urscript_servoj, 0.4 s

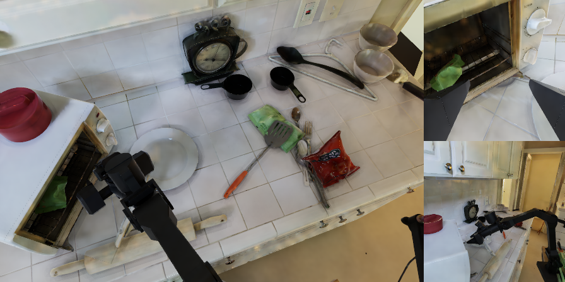R joints -8 106 76 1 -13 7, 543 -32 113, 87 12 -47, 1 -98 -21, 86. Camera 151 -20 773, 34 -36 -87, -72 -69 0
servoj([-0.1310, 1.8551, 1.3338, 0.0178, -0.2292, 0.1139])
rq_move(0)

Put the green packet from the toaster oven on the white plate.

servoj([-0.0125, 1.9221, 1.2769, 0.2850, -0.3892, -0.0844])
